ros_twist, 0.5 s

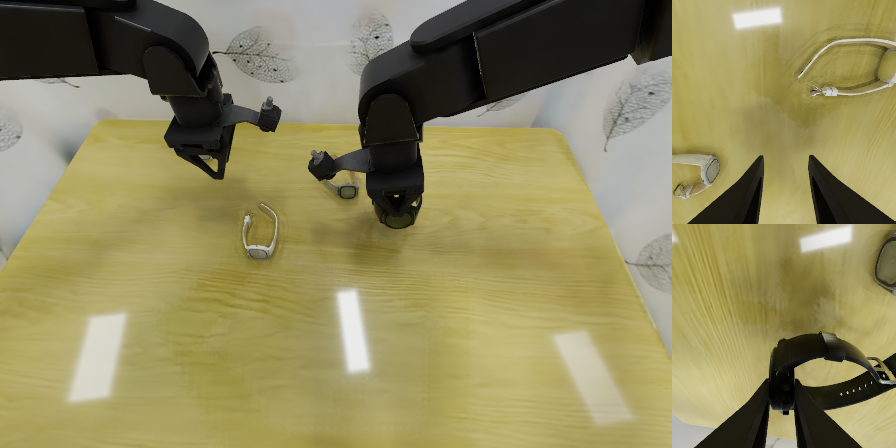R 461 -63 82, -15 -21 -97, 99 -9 -13, 18. L 535 208 88, -8 4 -100, -100 -1 8, 35. Base. Camera 219 24 443, 51 1 -86, 0 -100 -1

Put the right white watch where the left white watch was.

right_twist: {linear: {x: -0.063, y: 0.012, z: -0.070}, angular: {x: 0.00, y: 0.05, z: 0.10}}
right_gripper: {position: 0.000}
left_twist: {linear: {x: 0.009, y: 0.000, z: 0.014}, angular: {x: 0.00, y: -0.03, z: 0.00}}
left_gripper: {position: 0.035}
cmd_vel: {linear: {x: 0.000, y: 0.000}, angular: {z: 0.000}}
